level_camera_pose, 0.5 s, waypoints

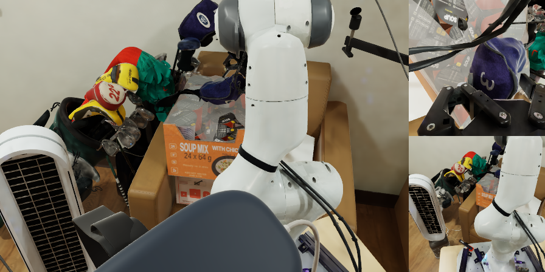R 99 781 1173, -45 87 20, -71 -48 51, 78. Camera 1045, 0 66 75, 100 0 0
R525695543455587520429452551078

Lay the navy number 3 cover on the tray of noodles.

R524695542454587520429451551038
